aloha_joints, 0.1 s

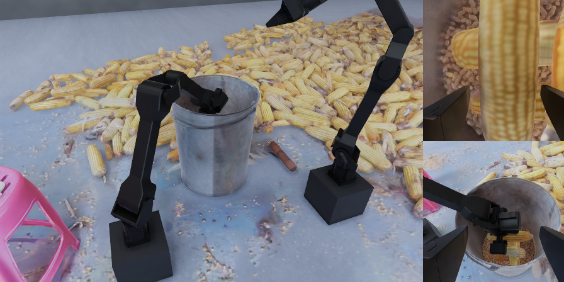R joints 39 81 131 -87 -12 0, 193 -127 580, 47 66 -59, 75 -65 -13, 61. L joints -48 118 79 -37 -10 0, 306 33 127, 28 -5 -96, -71 -69 -16, 60. Camera -523 302 761, 78 -27 -57, -34 -94 -1
[-0.835, 2.066, 1.373, -0.647, -0.170, -0.001, 0.70, 0.688, 1.411, 2.283, -1.522, -0.213, 0.003, 0.71]

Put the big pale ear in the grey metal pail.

[-0.839, 2.039, 1.397, -0.701, -0.168, -0.005, 0.71, 0.688, 1.411, 2.283, -1.522, -0.213, 0.003, 0.72]
